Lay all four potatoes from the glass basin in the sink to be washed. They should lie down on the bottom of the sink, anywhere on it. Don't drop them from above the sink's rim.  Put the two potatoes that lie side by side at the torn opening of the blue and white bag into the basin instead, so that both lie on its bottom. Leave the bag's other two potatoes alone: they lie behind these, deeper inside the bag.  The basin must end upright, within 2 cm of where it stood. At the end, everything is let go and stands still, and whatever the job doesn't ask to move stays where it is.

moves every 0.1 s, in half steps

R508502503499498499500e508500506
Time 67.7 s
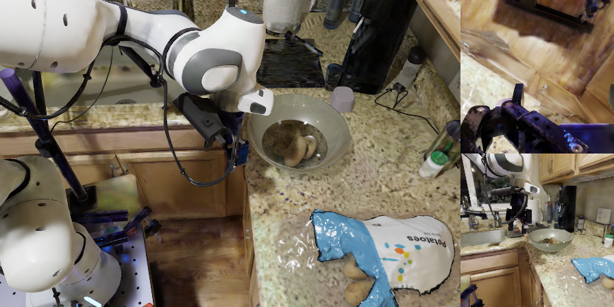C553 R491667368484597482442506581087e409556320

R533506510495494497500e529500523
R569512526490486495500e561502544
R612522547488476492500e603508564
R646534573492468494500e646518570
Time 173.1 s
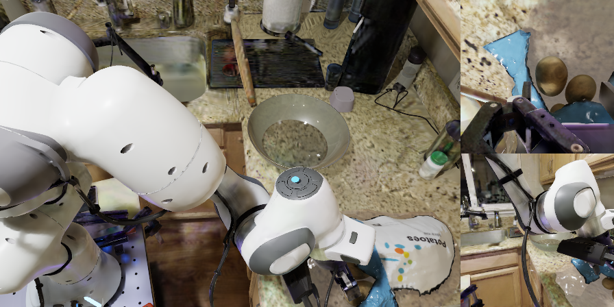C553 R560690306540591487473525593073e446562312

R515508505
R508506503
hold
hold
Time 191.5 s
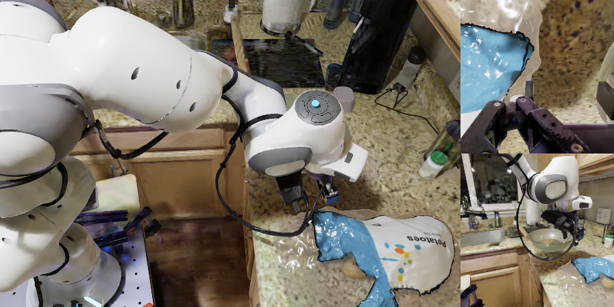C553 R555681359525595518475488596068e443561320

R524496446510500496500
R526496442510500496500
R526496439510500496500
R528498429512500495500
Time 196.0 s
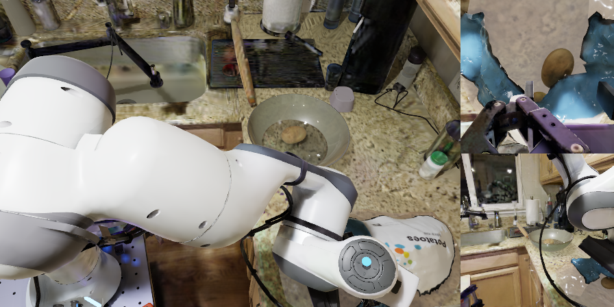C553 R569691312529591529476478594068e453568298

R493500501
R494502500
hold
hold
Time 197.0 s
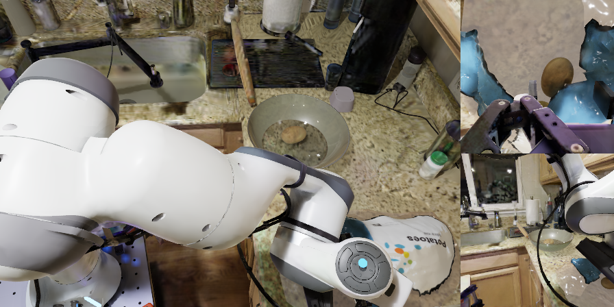C553 R567694313527592529482475595062e454569298

R529574523508512506500
R531562520505508503500
R536550516504506502500
R535542512
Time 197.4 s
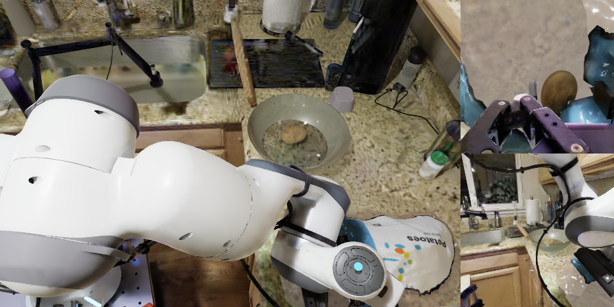C553 R568703316526592530486472595062e459573296

R532536509
R531534507
R529532509
R529534509
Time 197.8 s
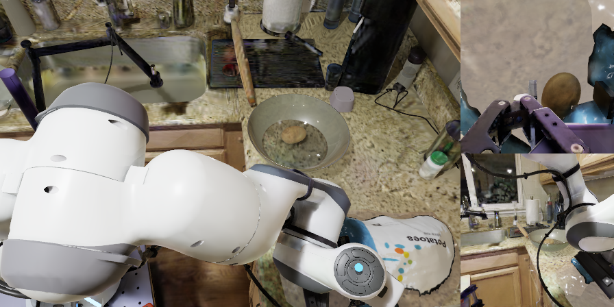C553 R569705317526591531487472595062e462575295

R526532508
R525528507
R522524504
R523520501
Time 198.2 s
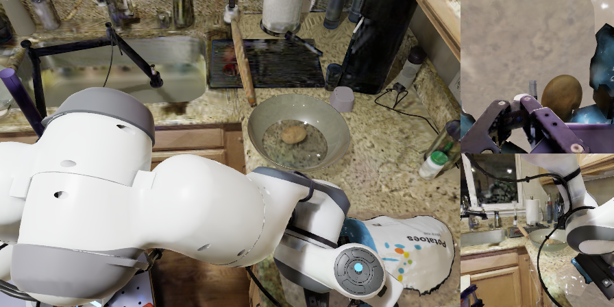C553 R570707318526591531487472595062e463576295

R523516501
R521516503
R521516503
R517516504
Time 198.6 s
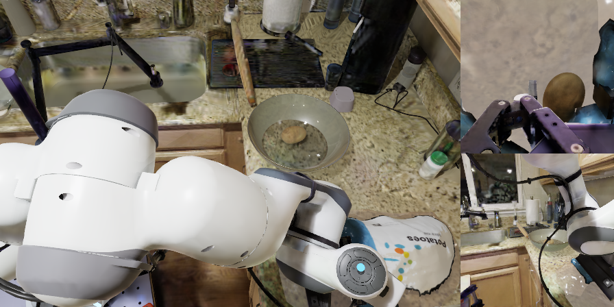C553 R571708318527591531487472595062e464577295

R513512502
R508508500
hold
hold
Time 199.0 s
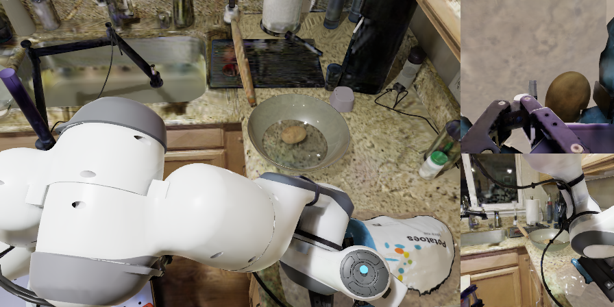C553 R573710318527591531488471595062e466579294

R497494500
R496496501
R494496500
R494496500
R494496500
R494496500
R494496500
R494496500
R494496500
R494496500
R494498500
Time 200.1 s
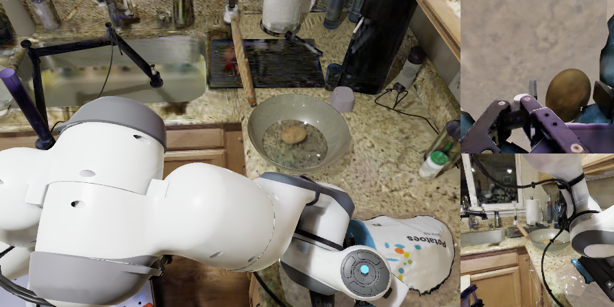C553 R573709318527591531488472595062e466579294

R493500501
R493500501
R496500501
hold
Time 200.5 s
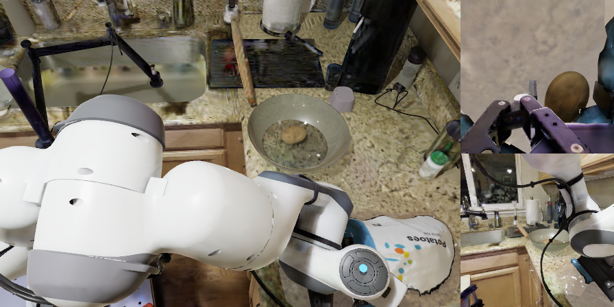C553 R572709318527591531488472595062e466578294

hold
hold
R500500500500500500460
R500500500500500500460
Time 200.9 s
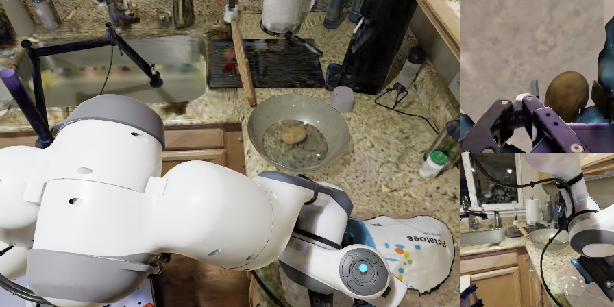C553 R572709318527591530488472595054e466578294

R500500500500500500460
R500500500500500500460
R500500500500500500460
R500500500500500500460
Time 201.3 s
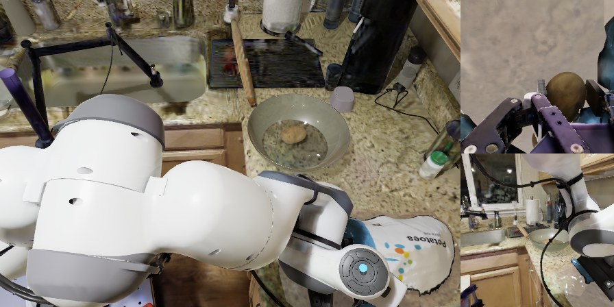C553 R572709318527591530488472595046e465578294

R500500500500500500460
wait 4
R484482476
R469464453
R450430438
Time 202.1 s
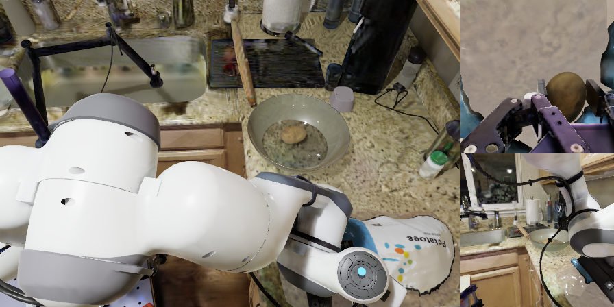C553 R571707315527591530489472595046e463576294

R433402434499494501490
R434380484494488500490
R440366535490484501490
R447368588487480501490
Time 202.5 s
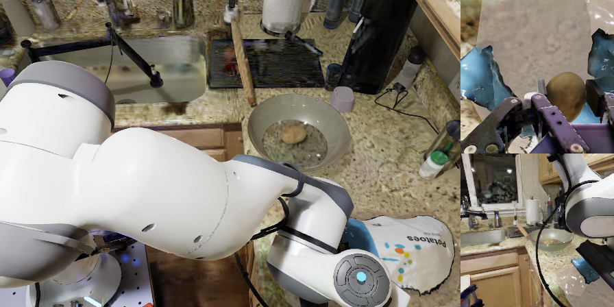C553 R564692311525592529485474595046e451567298

R451374616486478499490
R458402615489482499490
R465428604489486499490
R471448593492490500490
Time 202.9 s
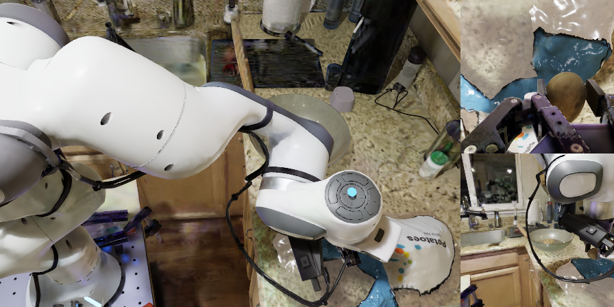C553 R558679326523594525476481595046e441560312

R482466567494492500490
R488478567497492500490
R492484575497492500490
R492488587496490498490
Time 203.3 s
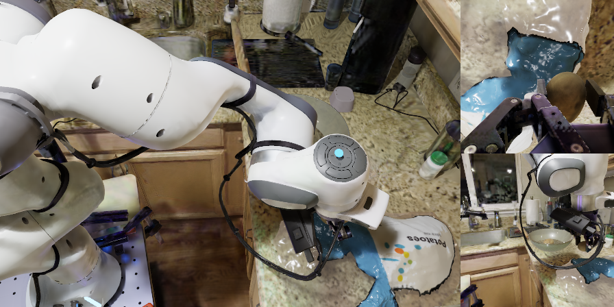C553 R555676337522595522472484595046e437559318

R496488576496492498490
R497486578493490498490
R500486581493490498490
R499486589492490497490
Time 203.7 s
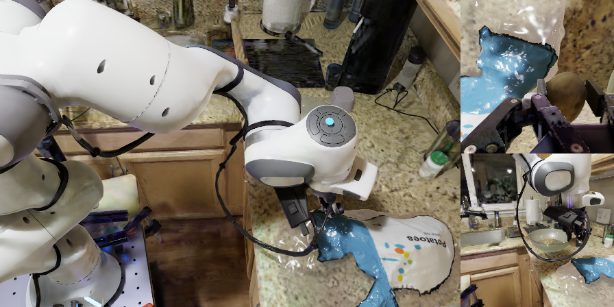C553 R551676350519596519467488594046e437559320

R504486577496492496490
R507484583496492496490
R510484585497490494490
R512484597496490496490
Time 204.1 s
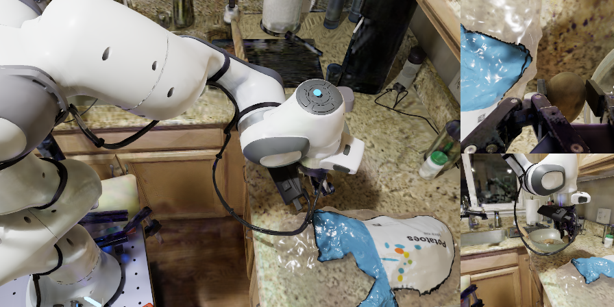C553 R548677361518597515463492593046e436559322

R515484586499490496490
R516484593502490496490
R517486597503490497490
R516488607501488499490
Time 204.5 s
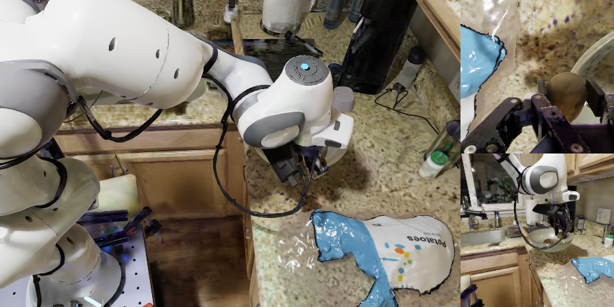C553 R546676370519597512460496591046e437559323

R518488594503490500490
R515494597501490501490
R513500598500490503490
R511506605499488501490
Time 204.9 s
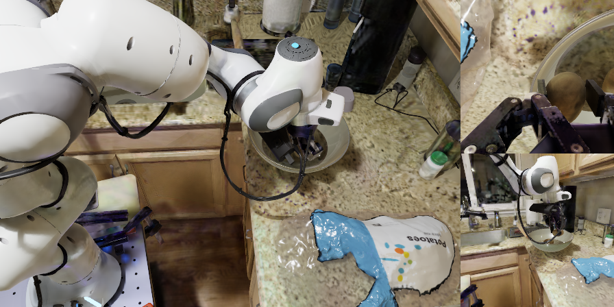C553 R545676384520598510455500589046e441561323

R514506587500490503490
R516526577503492503490
R518546568503496503490
R519564569503496503490
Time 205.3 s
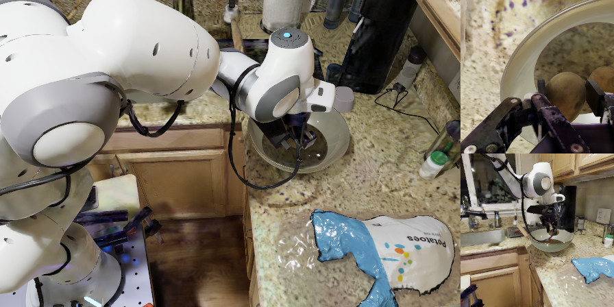C553 R543680394519598508451502587046e448563323

R519556561504496504490
R523566555505498503490
R524570545507498502490
R526574538507500499490
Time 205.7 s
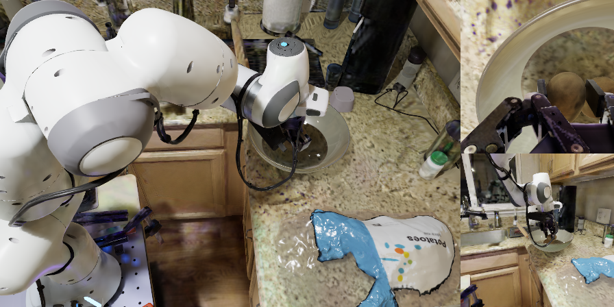C553 R542690398517598507451502587046e456568324

R525572537507500499490
R525552534507500499490
R524542532507498499490
R525534531507498499490
